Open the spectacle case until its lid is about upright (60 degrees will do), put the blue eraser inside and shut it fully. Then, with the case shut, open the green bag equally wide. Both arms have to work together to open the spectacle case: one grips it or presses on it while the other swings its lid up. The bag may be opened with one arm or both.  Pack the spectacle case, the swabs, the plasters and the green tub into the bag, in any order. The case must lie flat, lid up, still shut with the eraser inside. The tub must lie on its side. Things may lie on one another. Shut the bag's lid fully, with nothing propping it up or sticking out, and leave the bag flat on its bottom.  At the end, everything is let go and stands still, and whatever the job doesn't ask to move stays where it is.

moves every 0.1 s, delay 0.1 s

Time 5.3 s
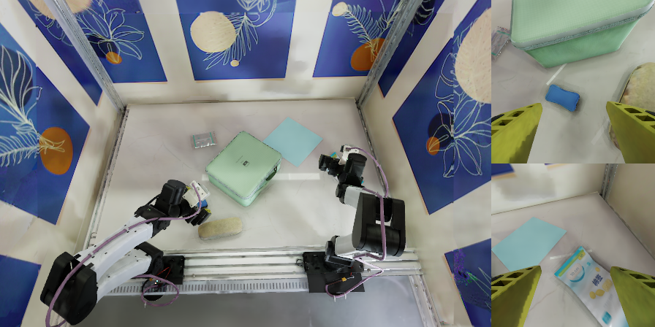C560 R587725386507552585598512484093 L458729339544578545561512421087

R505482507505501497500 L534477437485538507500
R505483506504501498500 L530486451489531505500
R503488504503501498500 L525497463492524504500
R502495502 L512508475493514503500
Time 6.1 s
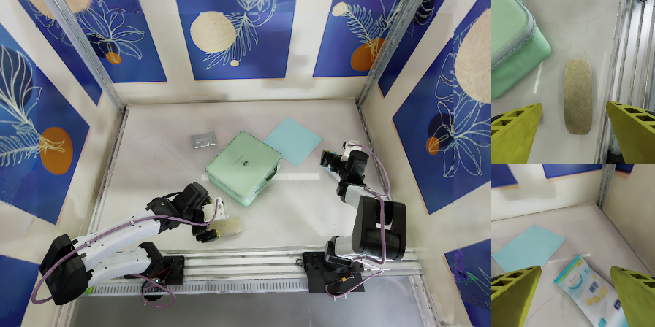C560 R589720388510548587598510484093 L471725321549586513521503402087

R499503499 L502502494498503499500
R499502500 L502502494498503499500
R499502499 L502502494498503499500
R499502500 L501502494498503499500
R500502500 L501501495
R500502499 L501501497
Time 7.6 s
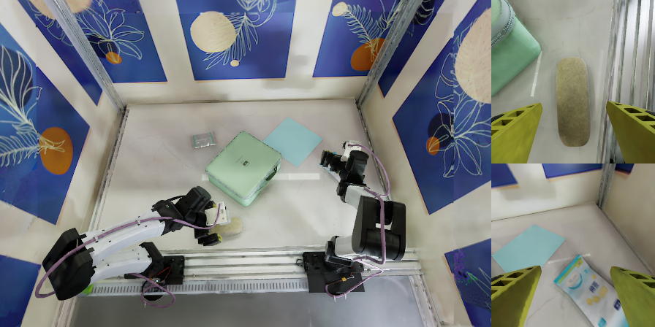C560 R589720388510548587598510484093 L473731318550586509517501401087

L509516509503497496500
L507518507502497497500
L505520506501497498500
L503513504500497499500
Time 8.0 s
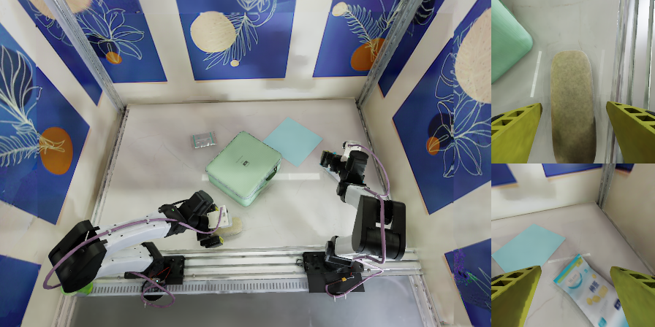C560 R589721388510548587598510484093 L474739318550586509516501401087

L502505503500497499500
L503498505501497498460
L503497504501497498460
L502498503500497499460
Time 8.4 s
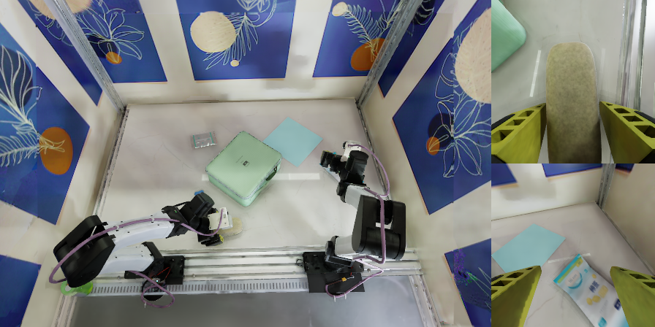C560 R589721388510548587598510484093 L474742318550586509516501401065

L501498503500497499460
L501498503500497499460
L501498503500497499460
L501498503500497499490
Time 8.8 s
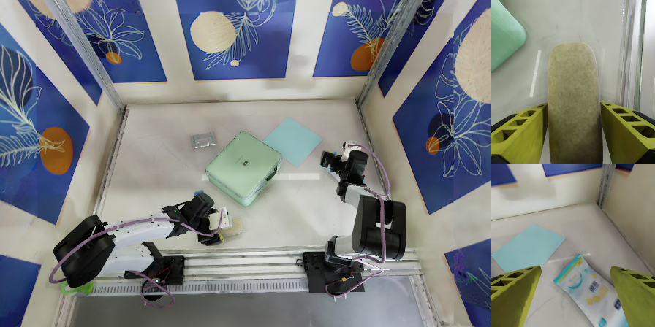C560 R589721388510548587598510484093 L474742318550586509516500401063

L501498503
L499500501500498500490
L497501500499499501490
L494496497498500503490
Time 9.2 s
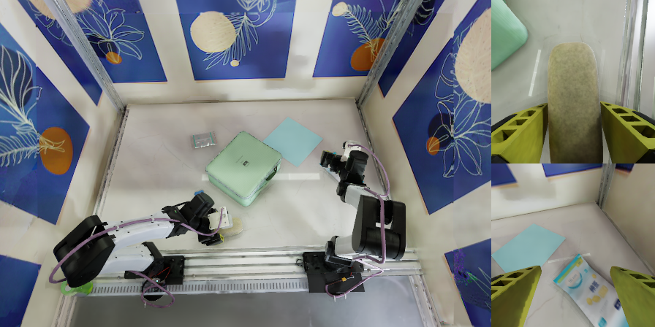C560 R589721388510548587598510484093 L474742318550586509518499402063

L491490494497500505490
L492475493497500504490
L494459496498500503490
L502453503501500500490
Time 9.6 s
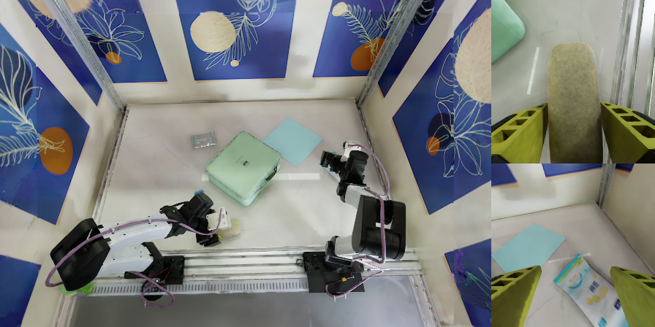C560 R589721388510548587598510484093 L472738317549587507519498402063

L507456507503500497490
L502474503
L498486500
L497490499
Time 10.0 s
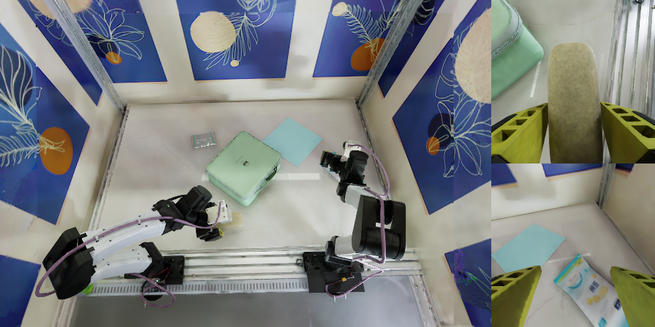C560 R589721388510548587598510484093 L474729319552585510519500402063

L499489501
L501488502
L502488502
L502489502
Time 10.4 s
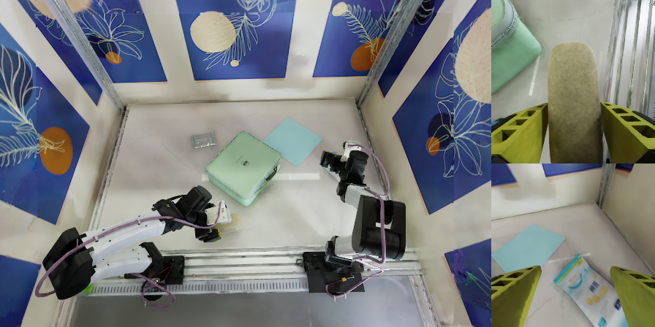C560 R589721388510548587598510484093 L474729318550586509519499402063

L501493502
L499497501
hold
hold
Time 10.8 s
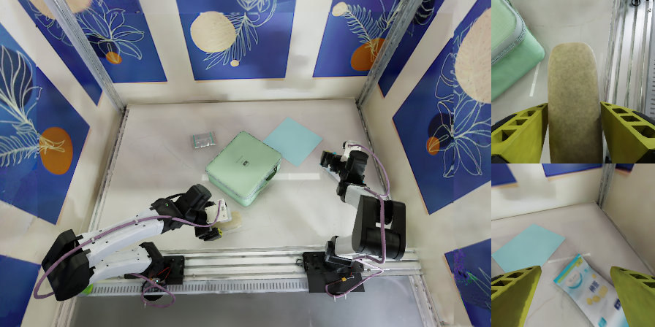C560 R589721388510548587598510484093 L474727319551586510519499402063

hold
hold
hold
L511497507501497500490
L520494513501493500490
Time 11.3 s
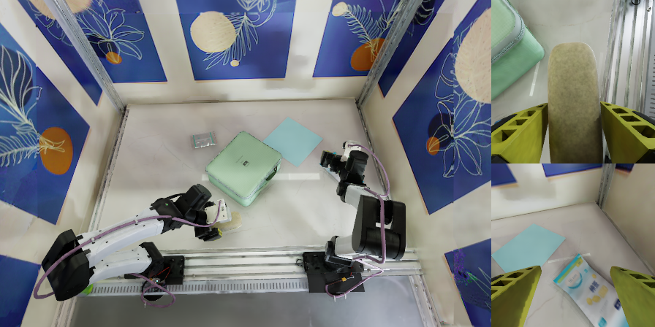C560 R589721388510548587598510484093 L474726319551586509519499402063

L539492523500489501490
L553492530500486502490
L567493535501484501490
L573493537502483500490
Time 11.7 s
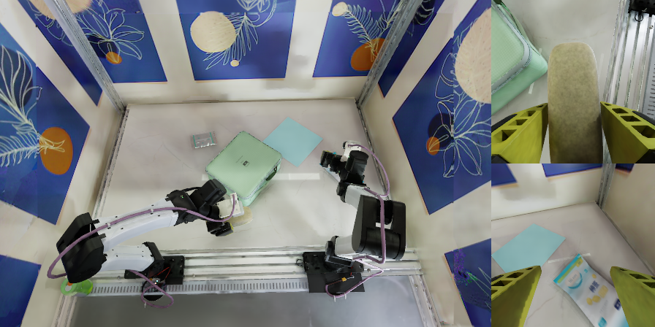C560 R589721388510548587598510484093 L486724323547588509523498403063

L574497535502483500490
L573502534502483500490
L572508530502482500490
L572513527501482501490
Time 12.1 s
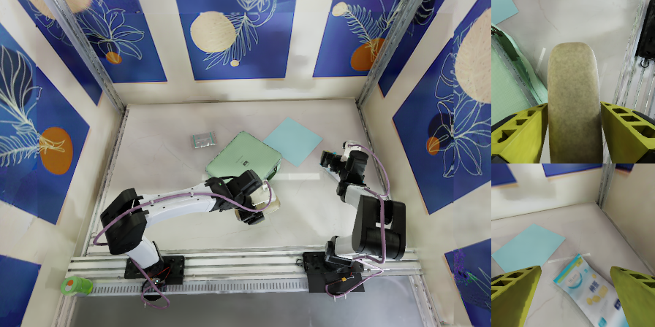C560 R589721388510548587598510484093 L511721332546588514533498406063

L572517524501482501490
L571521522501483501490
L566528518501484501490
L563533514501486500490
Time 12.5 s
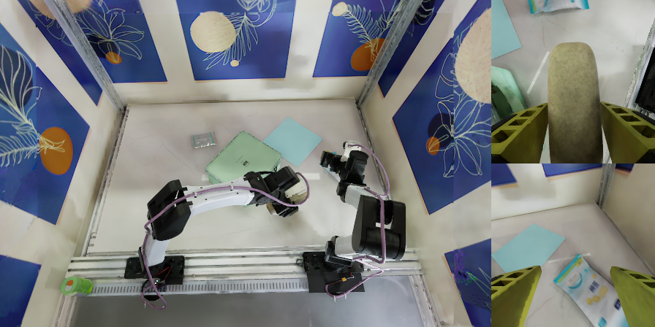C560 R589721388510548587598510484093 L539722339548585520543497410063

L539541510501490501490
L518546507501493501490
L500547505501494503490
L498545507502494502490
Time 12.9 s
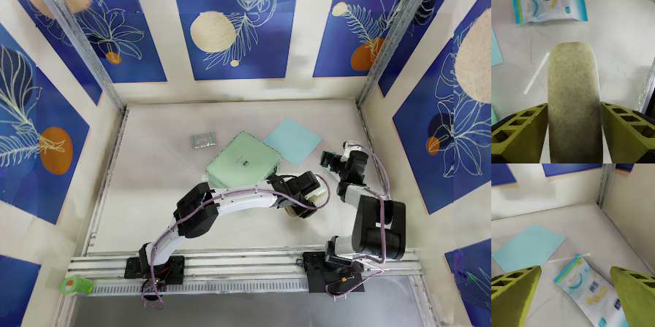C560 R589721388510548587598510484093 L553730340548585522547496412063

L496541506502495503490
L494536505502495504490
L495529506502495503514
L496525506502495502511
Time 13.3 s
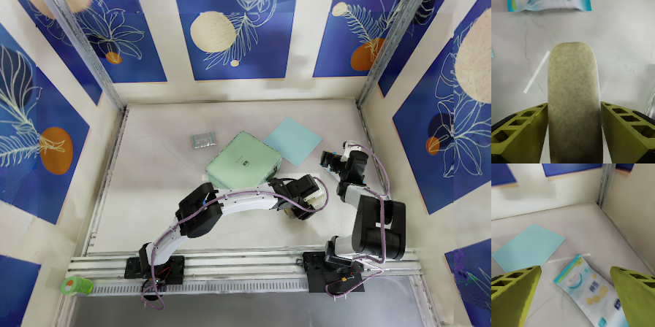C560 R589721388510548587598510484093 L552734340547585522548497412063

L496525505502495502509
L495526505501496503500
L493527504501496504500
L493525503501496504500
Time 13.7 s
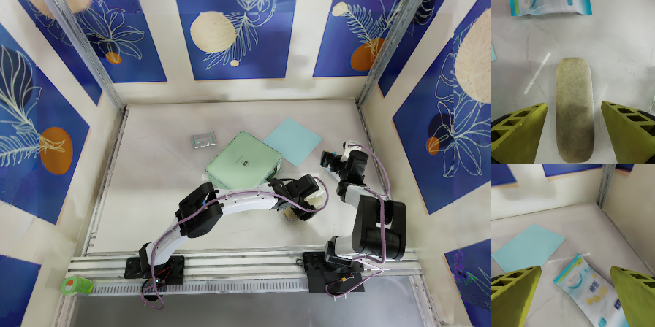C560 R589721388510548587598510484093 L553735341548584524549497413073

R499502498499500501500 L493521501500497504500
R499505497498500502500 L495513500500498503500
R493512490492502508500 L497496500
R487519484486504514500 L498485500500500502500
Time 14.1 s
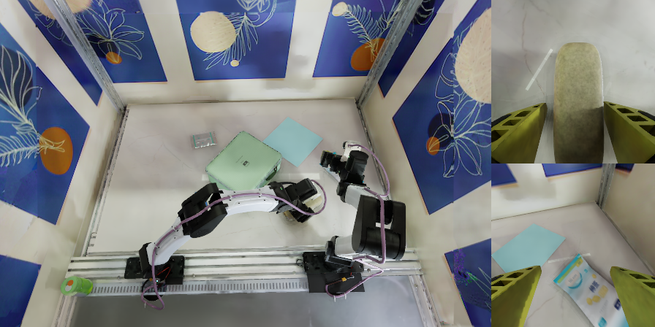C560 R589721388510549587598510483093 L551741341544586525551499414073

R475522473478507522500 L504466502503500496500
R466515467474509528500 L510447505506500491500
R459504463473512529500 L510440503511499482500
R458501458470515529500 L510433501516499473500
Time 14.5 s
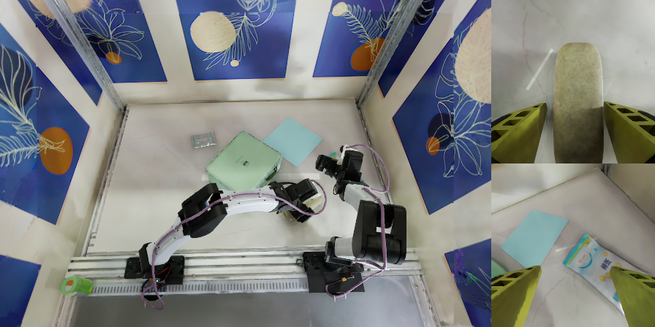C560 R582726382503565576594525475093 L551740341544586526552500414073

R457502449466518527500 L502435496519499468500
R459501442462521525500 L501438494519499466500
R462498436461525520495 L497441492519499465505
R466495433460527515495 L494440492519499465505
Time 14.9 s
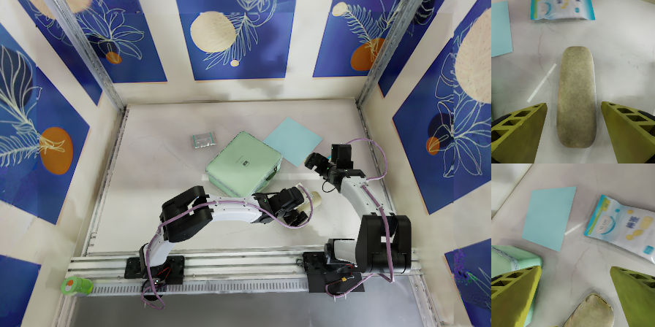C560 R566724373491582556581539456092 L545735338558573537552501415074

R469495428461529509500 L489440490518499465500
R473496426460531504500 L486438489517499465500
R475501426462530499500 L489452491514499471500
R477505430463529495500 L493466494512500477500
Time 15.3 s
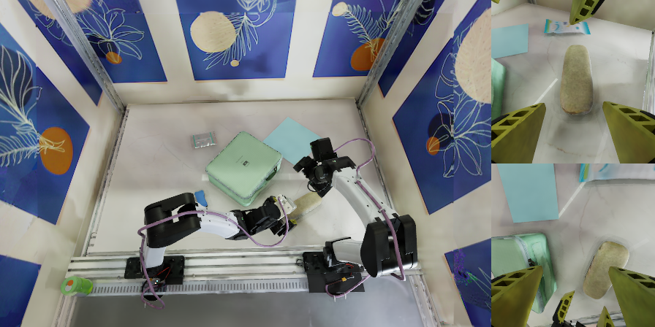C560 R552720358488594530565531431089 L535734332570555545554501416077

R484515443471522492500 L502477499508500484500
R492522457478516491500 L506487501506501490500
R503523469485510491500 L508489501504501493500
R510522475489505492500 L506494500503502497500
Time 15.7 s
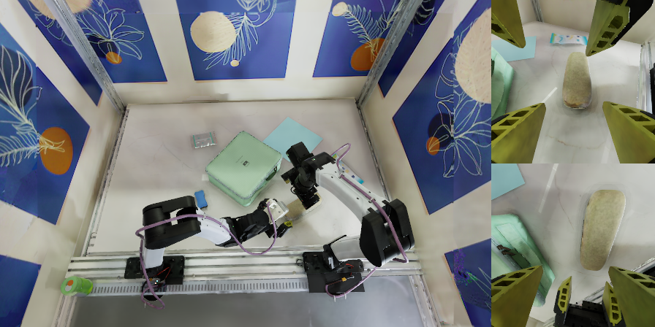C560 R541724346492599510554513417089 L533732331575544549555499416077

R513517478491503493500 L504492500503502498500
R512511483493502494500 L504490500503502498500
R510507487495502494500 L504490500503502498500
R510506487495501494500 L504490500503502498500
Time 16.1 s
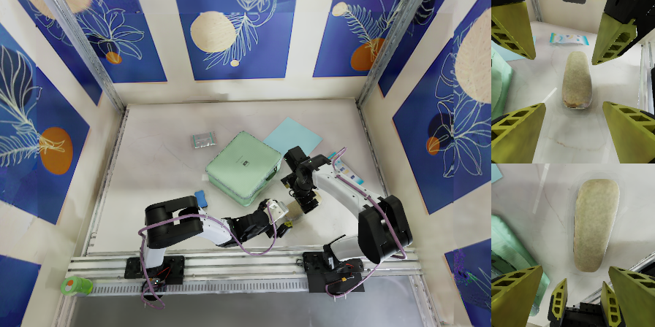C560 R542727344494600506552508415089 L533733331576544549555499416077

R510506487495501494500 L504490500503502498500
R510506486495501494500 L504491500503502498500
R509505486495501495500 L504492499502501498500
R508504488495501496500 L503493499
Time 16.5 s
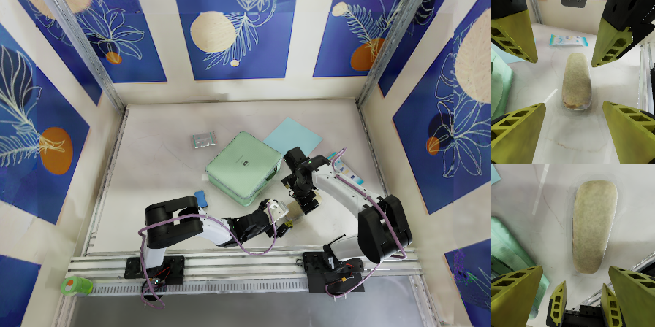C560 R543728343496600505551507414089 L533732331576543549554500416077

R506502491496500497500 L502495499
R504501493497500498500 L502495499
R503500495 L502496499
R501500497 L502496499
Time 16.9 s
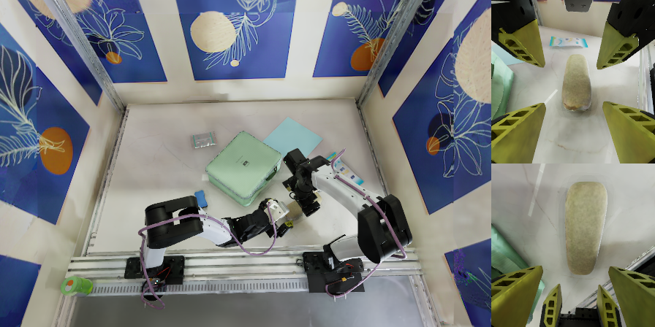C560 R544728341498600502551503414089 L533732331576542549554500416077

L502496500
L501496500
L501496501
L501496501
L501496501
L501497501
L501497501
L501497500
L501496500
L506502502501502497500
L511509503502503496500
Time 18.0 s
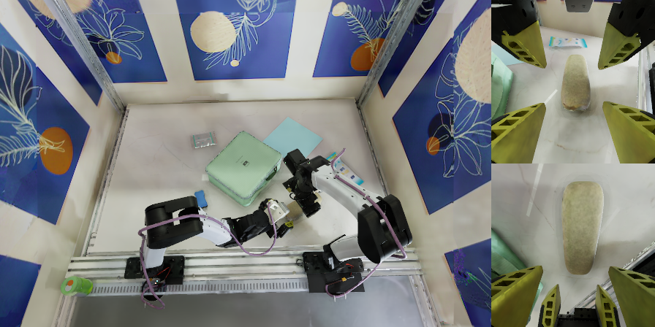C560 R544728340499600501551502414089 L533732331577542549553500415077

L512519504501503497494
L511534503500502500494
L507542502499502503495
L506542503499502503500
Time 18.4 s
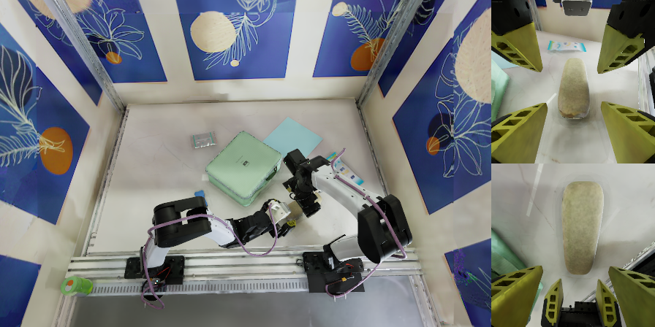C560 R544728340499600501551502414089 L536734331579538549553499415072

L504532502499502503500
L502523502499502503500
L500516501499502502487
L500515501499502502487
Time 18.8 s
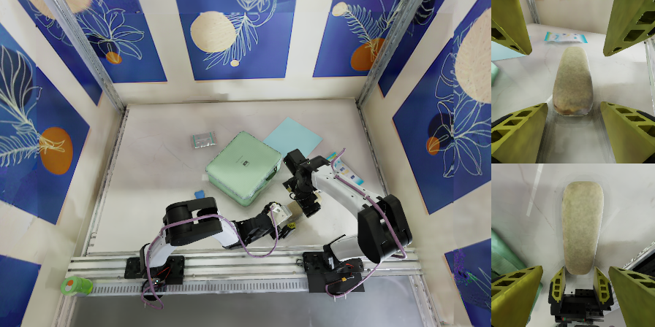C560 R544728340499600501551502414089 L537740332578539549553500415068

L500516501499502502493
L499517501499502503500
L499517500499502503500
L499517500499502503500
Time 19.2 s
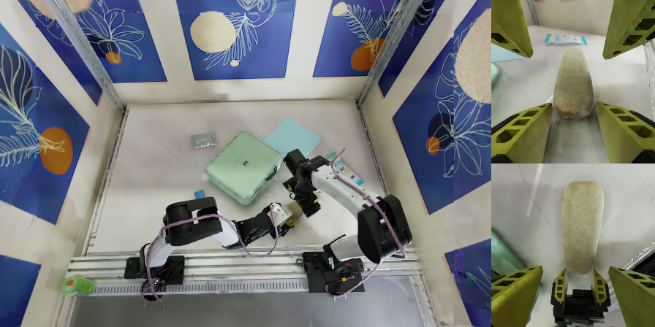C560 R544728340499600501551502414089 L538740332578538549553500415058

L499516500499502503495
L499511500499501502495
L500504500
L499504499
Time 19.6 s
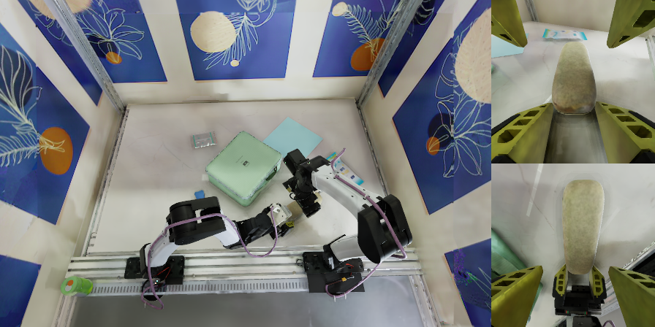C560 R544728340499600501551502414089 L538743332578540548552500415056

L499504499
L499504499500500502493
L499504499500501502493
L499504499500500502493
L498504499
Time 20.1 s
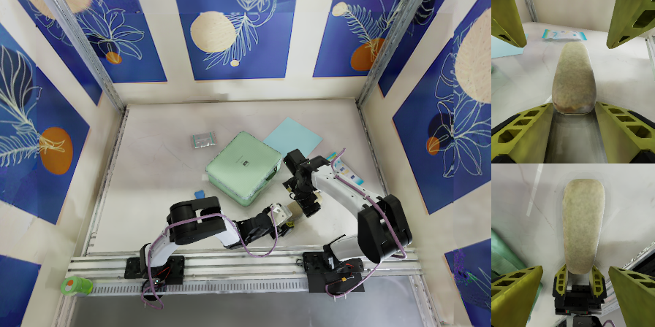C560 R544728340499600501551502414089 L538743332579540548552500414056

L498504499
L498504499
L498504499
L498504499
L498504500
L498504500
L498503499
L499503499
L498504500
L498504501
L498503500
L499503499
L499503499
L498503500
R501507502501500501500 L498503500
R502513503502500501500 L498503500
R505520502502501501489 L499503499
R507523500501501501489 L499503499
R506524501501501501491 L499503500
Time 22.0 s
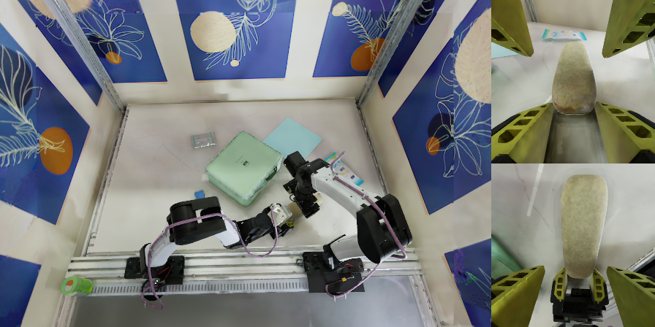C560 R545732340499600502551502414081 L538743332579540548552500414056

R504524501501500500500 L499503500
R503517501500500500494 L499503500
R503509500500499500495 L498503499
R502503501500499500488 L498503499
